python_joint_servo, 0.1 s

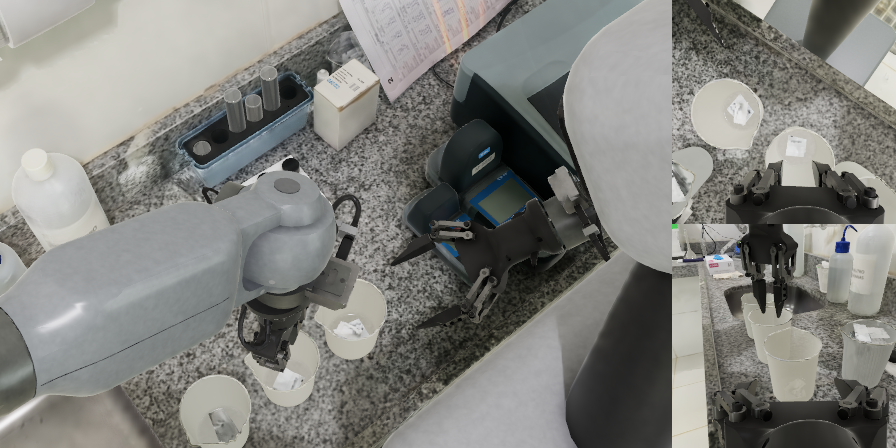R joints 20 -9 -97 132 46 9 -21, 269 -89 85, 31 84 -44, 94 -35 -1, 89. L joints 124 60 -89 -125 -21 26 62, 294 77 103, -1 1 -100, -55 83 1, 35. Camera -8 238 1016, 38 -30 -87, -62 -79 0
right.servo_j([0.351, -0.152, -1.701, 2.304, 0.801, 0.151, -0.368])
right.gripper.move(0.089)
left.servo_j([2.171, 1.048, -1.549, -2.184, -0.369, 0.461, 1.089])
left.gripper.move(0.035)

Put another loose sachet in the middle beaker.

left.servo_j([2.134, 1.065, -1.614, -2.127, -0.459, 0.535, 1.130])
left.gripper.move(0.034)
